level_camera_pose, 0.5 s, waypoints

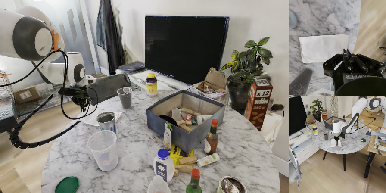R -412 535 854, -11 99 2, -96 -11 24, 9. Camera 604, -4 49 87, 100 8 0
R397634463489599502404489524009

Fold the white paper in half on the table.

R414616458469595507408468522000
